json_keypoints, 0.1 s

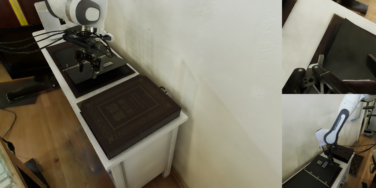R 480 66 61, -39 -1 -92, -26 96 9, 76. Camera 182 -589 570, 50 52 -69, 70 -72 -3
{"arm": {"points": [527.1, 68.2, 171.2, 492.0, 20.1, 56.4, 467.4, 112.8, 65.6]}}

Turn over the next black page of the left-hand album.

{"arm": {"points": [519.7, 82.3, 191.9, 487.2, 35.4, 76.0, 460.4, 126.7, 86.1]}}
